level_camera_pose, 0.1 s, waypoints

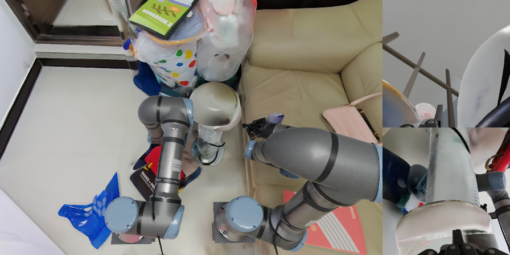R 271 950 546, -61 59 53, -65 1 -76, 0. L 31 974 747, 22 -96 18, 75 5 -67, 34. Camera 1492, 2 87 49, 100 -2 0
R568737387439559553435501424000 L508743437522404518575505433034

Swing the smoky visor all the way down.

R569736386439559553435501424000 L508743437522404518574505433046
